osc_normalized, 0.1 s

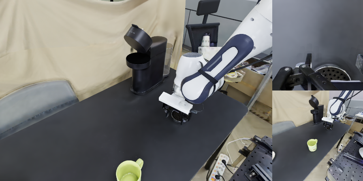R 479 -80 39, -2 11 -99, 97 24 0, 73. Camera 175 404 663, 61 -48 -63, -62 -78 0

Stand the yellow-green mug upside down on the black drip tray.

[-0.019, 0.079, 0.019, 0.073, 0.022, 0.000, -0.31]
